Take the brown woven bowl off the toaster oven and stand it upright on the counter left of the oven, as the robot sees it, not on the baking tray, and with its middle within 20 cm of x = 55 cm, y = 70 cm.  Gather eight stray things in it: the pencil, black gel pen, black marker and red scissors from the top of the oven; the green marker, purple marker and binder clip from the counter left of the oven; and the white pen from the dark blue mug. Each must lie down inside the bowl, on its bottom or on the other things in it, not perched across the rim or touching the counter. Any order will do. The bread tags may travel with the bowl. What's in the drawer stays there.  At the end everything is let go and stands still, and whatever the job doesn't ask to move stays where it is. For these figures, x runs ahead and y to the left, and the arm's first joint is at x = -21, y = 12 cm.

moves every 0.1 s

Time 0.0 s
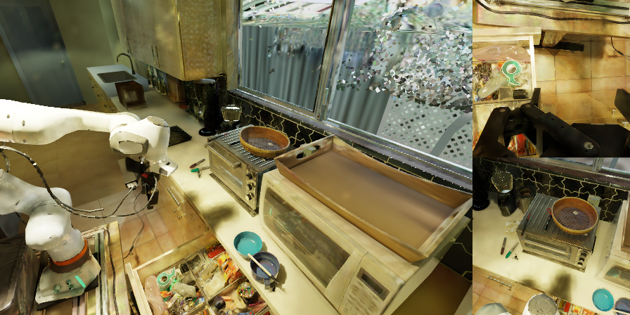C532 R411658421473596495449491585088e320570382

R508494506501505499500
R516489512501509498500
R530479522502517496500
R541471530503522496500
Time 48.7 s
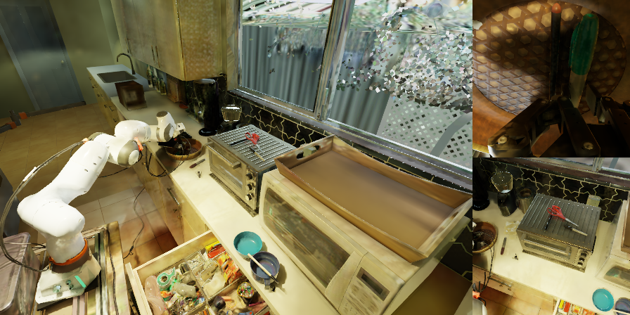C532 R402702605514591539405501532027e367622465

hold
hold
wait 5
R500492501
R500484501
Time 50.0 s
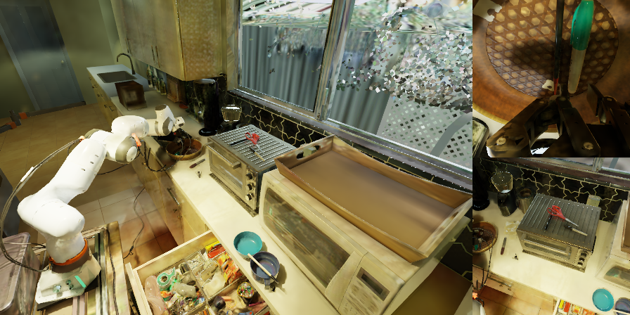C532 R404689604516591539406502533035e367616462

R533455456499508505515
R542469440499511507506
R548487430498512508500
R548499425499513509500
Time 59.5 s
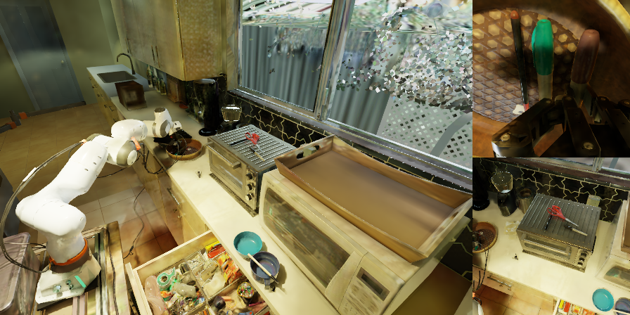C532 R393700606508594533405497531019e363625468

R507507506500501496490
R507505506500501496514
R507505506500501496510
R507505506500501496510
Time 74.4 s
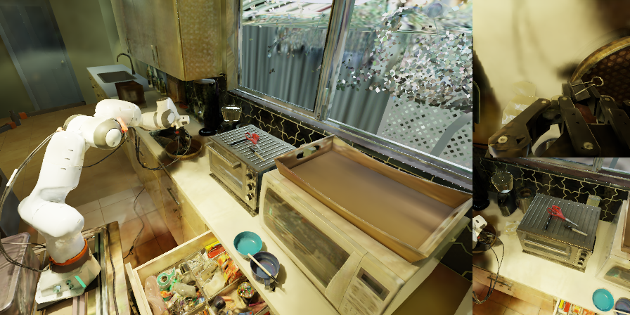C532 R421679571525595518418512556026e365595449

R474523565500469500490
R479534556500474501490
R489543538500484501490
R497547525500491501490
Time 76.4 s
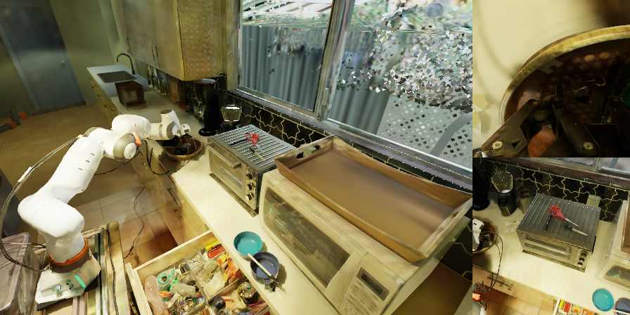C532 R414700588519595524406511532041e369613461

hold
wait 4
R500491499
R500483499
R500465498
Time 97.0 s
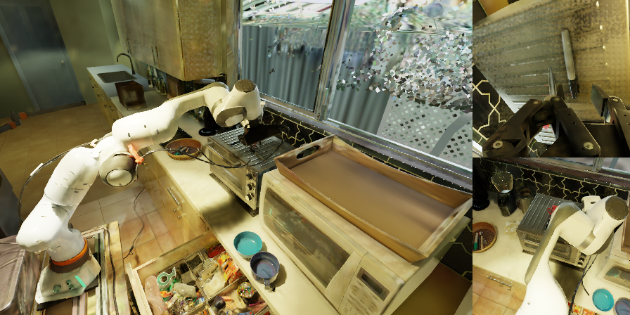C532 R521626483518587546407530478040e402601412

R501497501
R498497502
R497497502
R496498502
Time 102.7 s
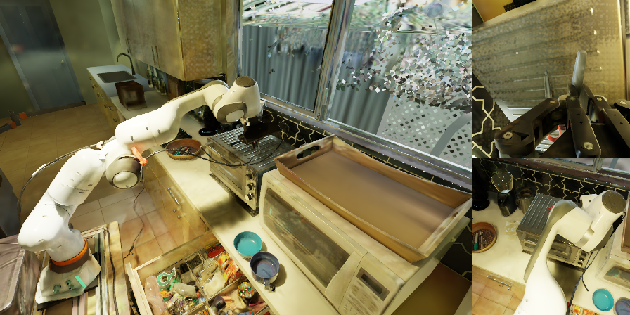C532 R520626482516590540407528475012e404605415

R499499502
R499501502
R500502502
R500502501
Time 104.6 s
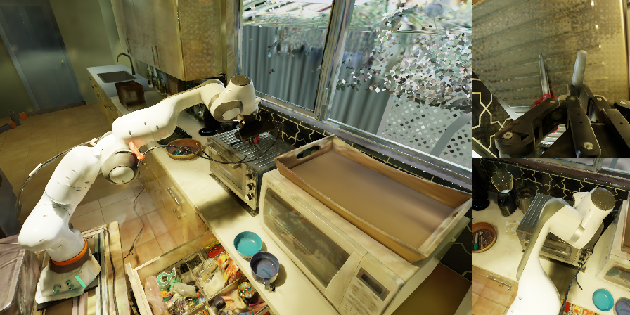C532 R514625491515590542406526478012e399599416

R433486554498509504490
R427487556498510504490
R426488555498511504490
R428493553497512503490
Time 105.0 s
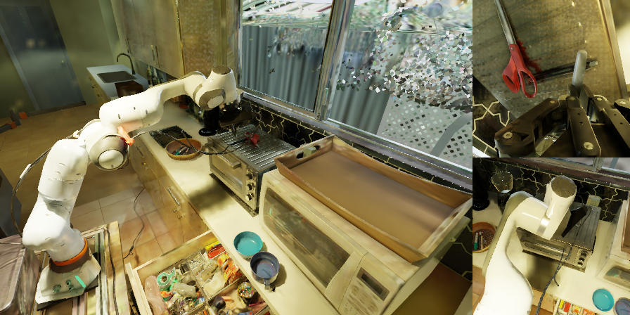C532 R493621512513590541403520486012e388590420

R430496552497513503490
R432503552497513503490
R434508553497512503490
R436516552498512502490
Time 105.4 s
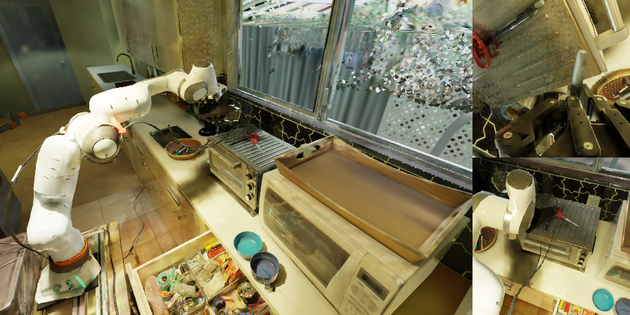C532 R472622531512591539401514496012e379585424

R439521552498512502490
R441529551498512501490
R443534550499511501490
R446541549499511501490
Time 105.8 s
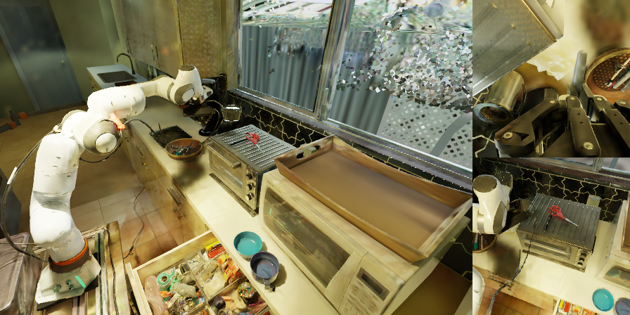C532 R452631550511592536401510506012e374585430

R448546548499510501490
R452552547499510501490
R454556549500510501490
R456558550500510501490
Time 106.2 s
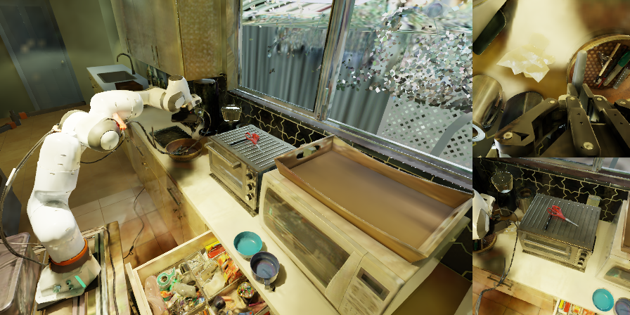C532 R434646564511593534401506515012e371587436

R457559550500509501490
R458558551501509501490
R459557552501509501490
R460557553501509501490
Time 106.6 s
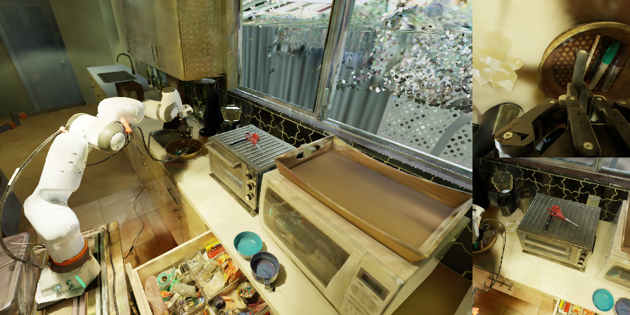C532 R418665578509594533403501523012e370594445

R460556555501509500490
R469556550501508499490
R478557545501507499490
R493554532501505498490
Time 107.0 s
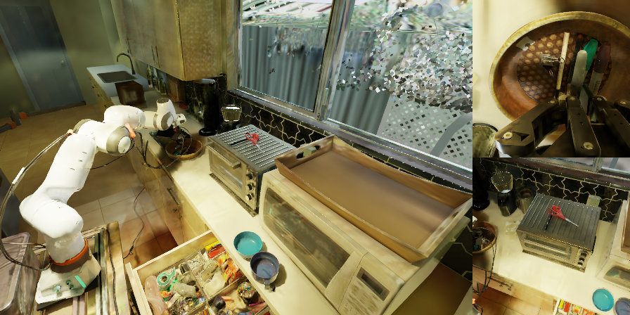C532 R404684590508594532404498529012e368603455

R504550522501503497490
R511539514501502496490
R512529511501502496490
R510518509501501496490
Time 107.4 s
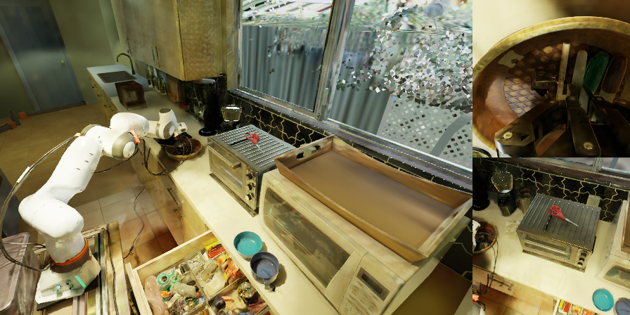C532 R404698592508595532405498531012e368610459

R508511509501501496490
R507505509501501496490
R507501508501501496490
R506501507501500496514
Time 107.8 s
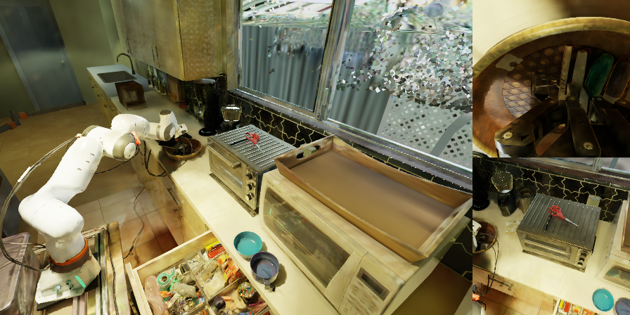C532 R404699593508594532405498532012e369612460

R506501507501500496510
R506501506501500496510
R506500506500500496500
R505500506500500497500
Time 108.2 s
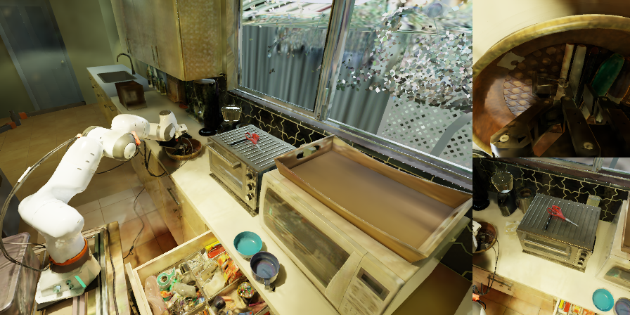C532 R405700593510594533405499531022e368612460

R504499505
R502499503
R502500501
hold
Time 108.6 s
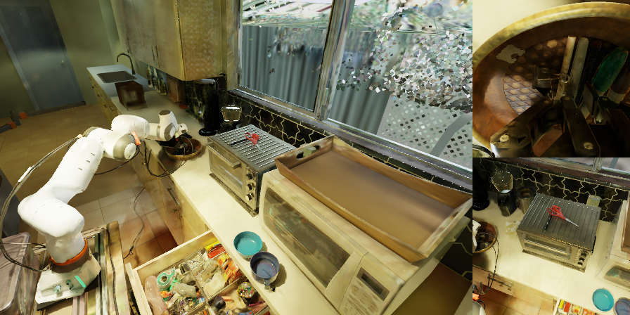C532 R406700595512594533405501531022e368613461

hold
R500500498
R499500498
R499500497
R499500498
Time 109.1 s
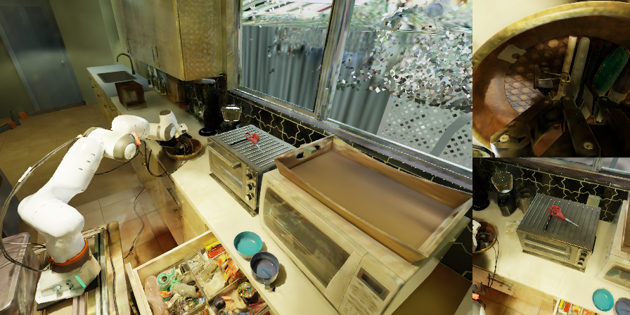C532 R406700595512594533405501531022e368614461

R499499498
hold
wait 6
R499491499
R499482499
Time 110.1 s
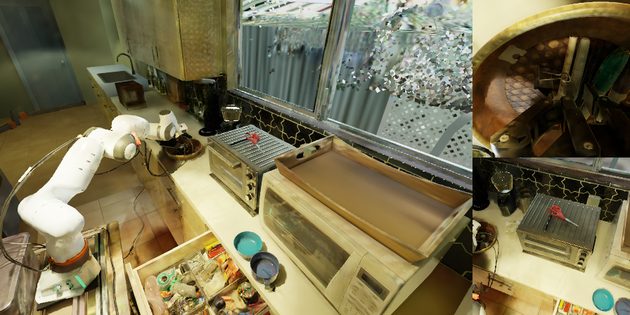C532 R406699595512594533405501532022e368613461

R500465498
R500451497
R512439487501498499520
R523432478502496498520
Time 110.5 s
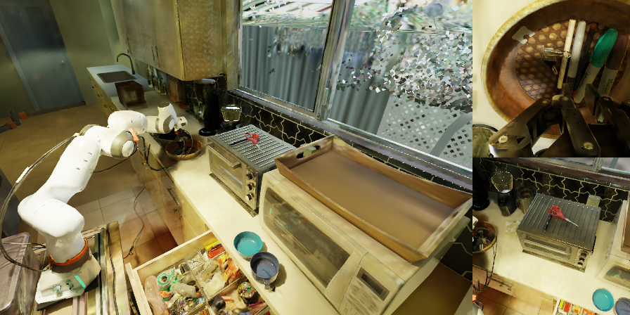C532 R408685594513593533405502532029e367609458

R538434465502493497517
R547438454502490496508
R550444446501489496500
R549447443501488496500
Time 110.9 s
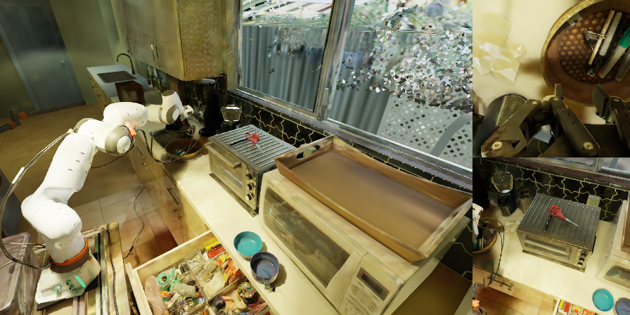C532 R425665585517591537404507526042e370599450

R546447443502487496500
R544447445502487496500
R544448445502487495500
R544449446502487495500
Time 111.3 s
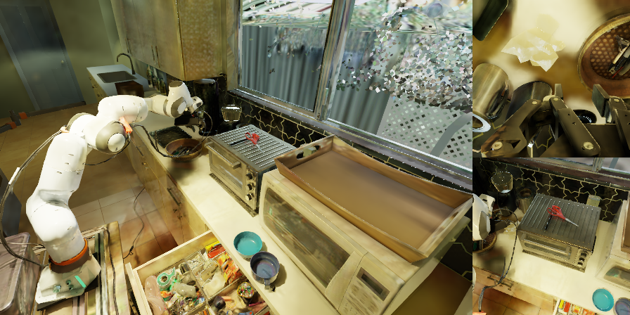C532 R442647570519589541402513517042e373590439

R547453446503487495500
R550456446503486495500
R554463444503486494500
R557467444503486494500
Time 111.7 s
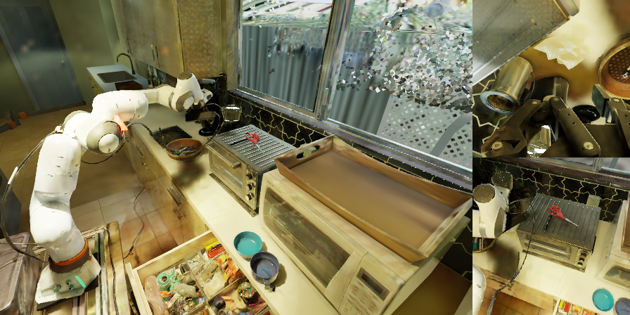C532 R460633554520587545402519507042e376586430

R559474445504485493500
R562478446505485493500
R565484447505485493500
R567488448505485493500
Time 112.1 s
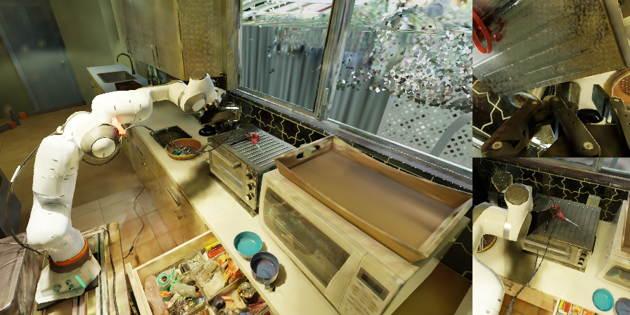C532 R480626535521585549404526496042e380585422

R569493449506484492500
R571498452507484492500
R572502455507485492500
R572503457507485493500
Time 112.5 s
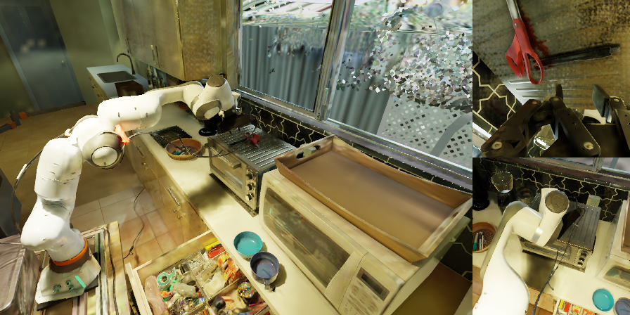C532 R499625517520582553407533484042e387588417

R565502465507487494500
R559500472507488494500
R547499482507490495500
R537498490507491496500
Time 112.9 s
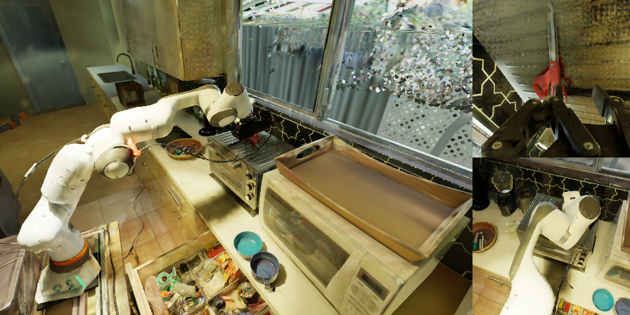C532 R514627505519580556410538476042e397596415

R524497498506494497500
R516497504506495498500
R510497506505497498500
R507497506505497498500
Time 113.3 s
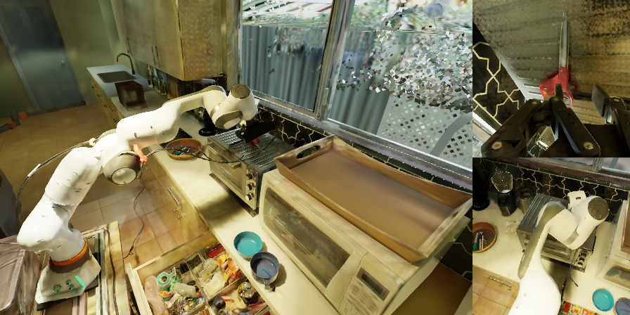C532 R518626504518579558411539475042e401601416

R506498504504497498500
R506498504504498499500
R506499502503498499500
R505500501
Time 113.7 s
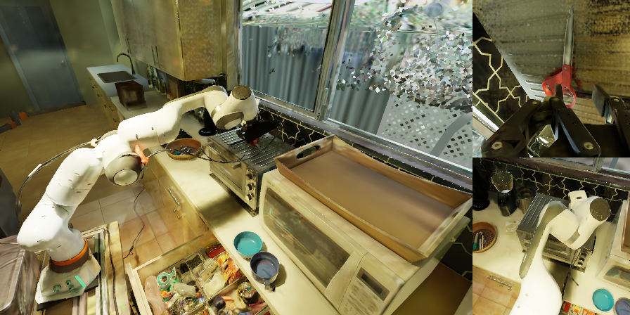C532 R519626505518577561412541474042e401602416

R503501501
hold
hold
R498499500
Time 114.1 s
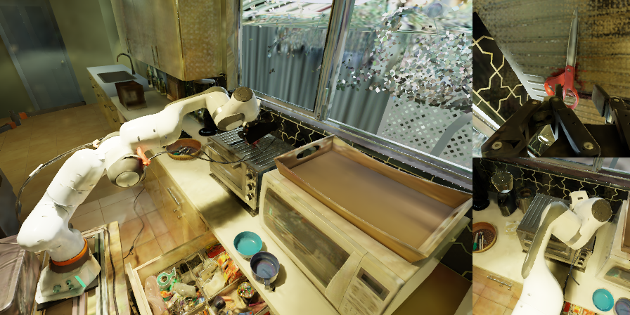C532 R520626505518577562413541474042e402604416

R498499499
R498500499
R498500499
hold
R499503501501502502500
R501506504502504504500
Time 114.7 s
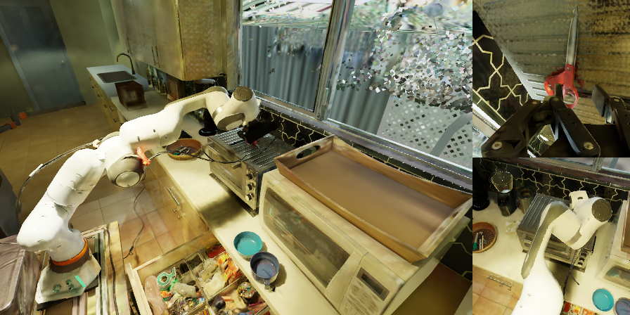C532 R520626506518576562413541474042e403604416

R503512508504507508500
R505518512505510511500
R507522516507512513500
R509523520507513513500
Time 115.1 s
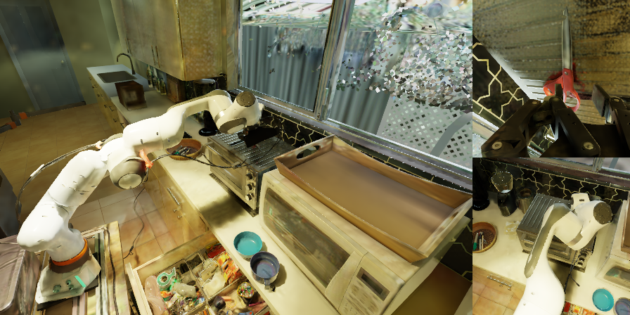C532 R520630508515575564407533482042e404606417

R508525522506510510500
R508525523505508507500
R508520521503506503500
R508515518502505501500
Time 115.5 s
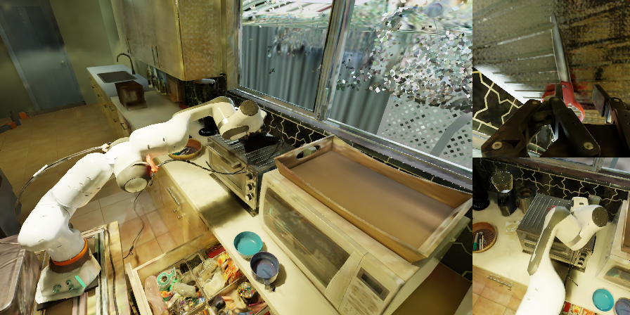C532 R521638512512574566404526488042e406611419

R508509515502504500500
R508506512501504500500
R508506511501504499500
R508507510501504499500
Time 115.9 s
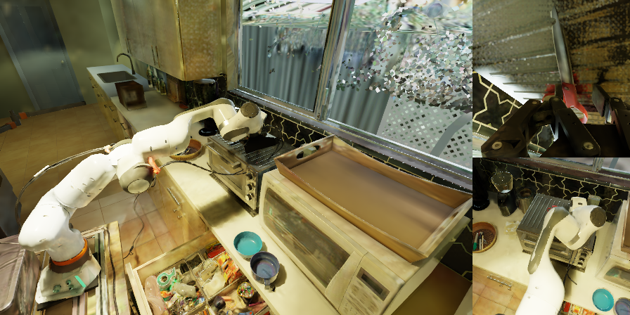C532 R521639515512573567404526489042e407614420

R507507509500503499500
R506507508500503500500
R506508507500503500460
R505508505499503500460
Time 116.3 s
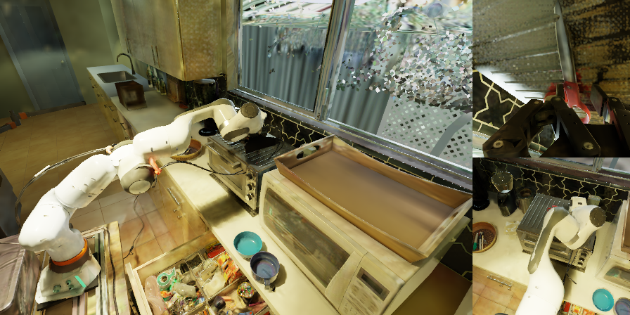C532 R522639516512573567404526489034e407615421

R505508504499503500461
R505507504499503500471
R505506503499503499480
R504506502498502499480
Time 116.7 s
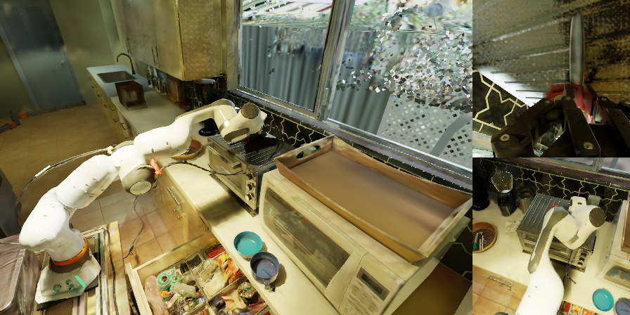C532 R522640517513572568404526490020e408616422

R504506500498502499480
R503506499
R502506499
R502506498
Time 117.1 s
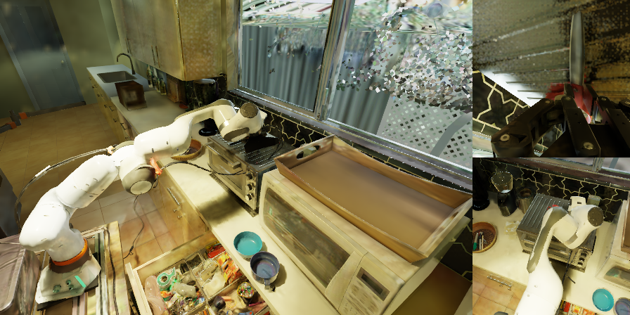C532 R522640517514573567404526492020e407616422

R501506498
R499500497
R497493496
R494481493
R491469491
R488459489
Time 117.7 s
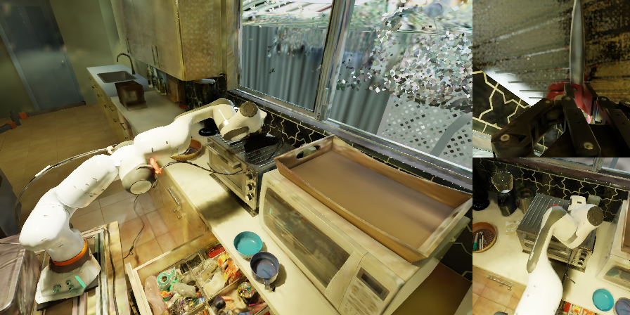C532 R523638517515573567404527492020e407615422

R484452489
R483455489
R484462490
R487473491
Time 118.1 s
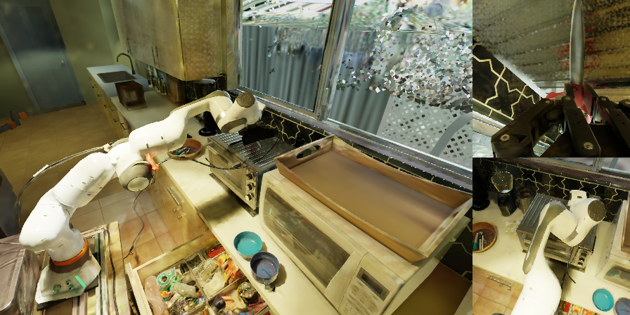C532 R520629515516573567404527493020e406613422

R490482492
R491486493
R492488494
R492487494
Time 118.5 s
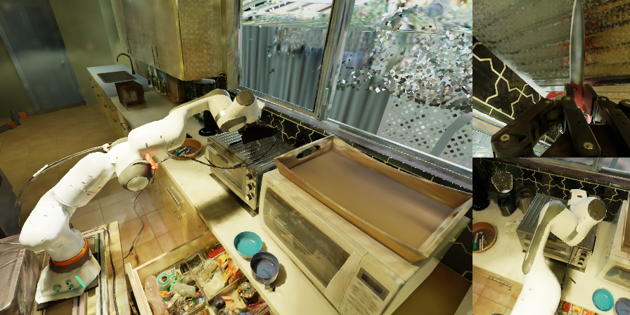C532 R520628515516573566404527493020e406612422

R492487494
R493488494
R494490495
R496495497
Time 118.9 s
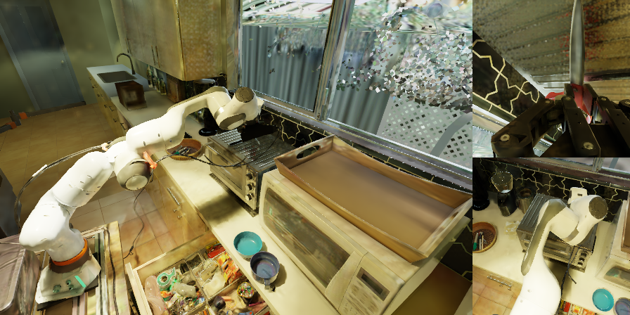C532 R519624514515573566404527492020e405611421

R497499499
R498503501
R499504502
R499503502
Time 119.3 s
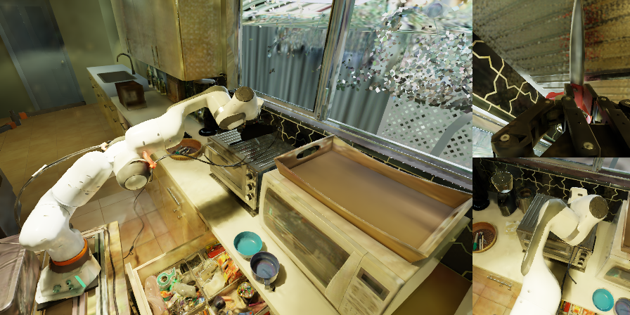C532 R518625513514574566404526491020e405610421

hold
hold
R500498501
R500497501
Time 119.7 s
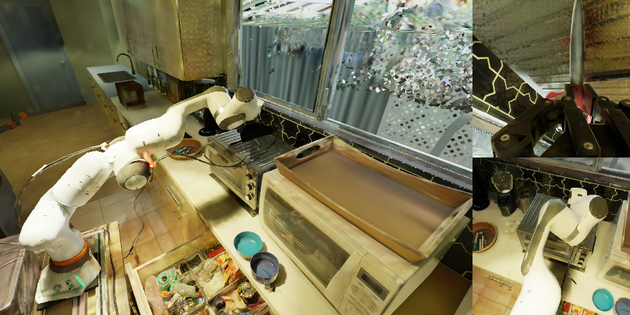C532 R518625513514574566404526491020e405610421

R500498501
R501498501
R502499501
R502500501
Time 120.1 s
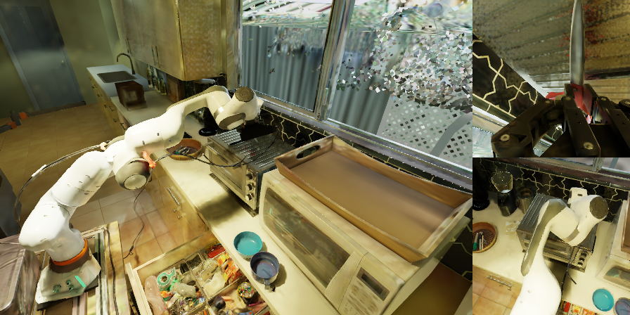C532 R518624513514574566404526492020e404609420

R502500501
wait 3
R493501506500501500490
R484500511
R468500519500503500490
R453499524499504500490
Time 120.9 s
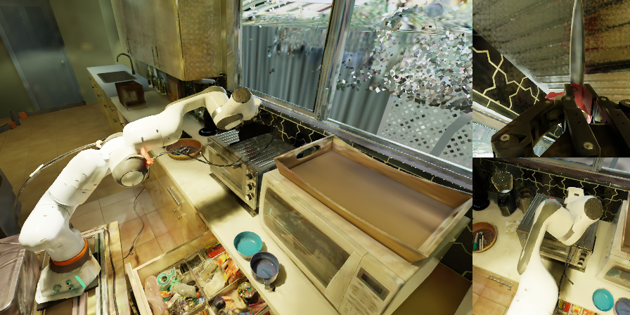C532 R515624519516571568404527494020e401604420

R436499528497506501490
R423500530496508502490
R415501532496510502490
R412502533496511501490
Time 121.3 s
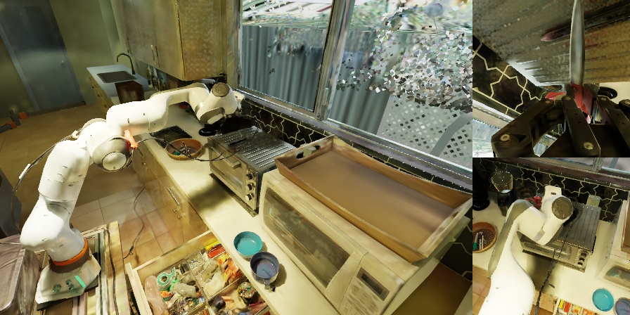C532 R496623532519571568404527499020e388590419

R412506533497512501490
R415509532497512500490
R420515532496512499490
R424519533496512499490
